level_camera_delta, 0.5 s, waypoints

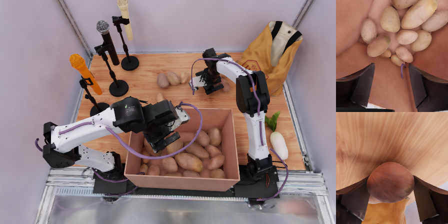R 194 919 674, -11 98 19, -42 -22 88, 78. L -72 712 273, 31 94 17, 47 1 -88, 66. Camera 947, -5 88 48, 100 5 0

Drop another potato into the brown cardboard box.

R492418464505504504459 L478424582509475487499
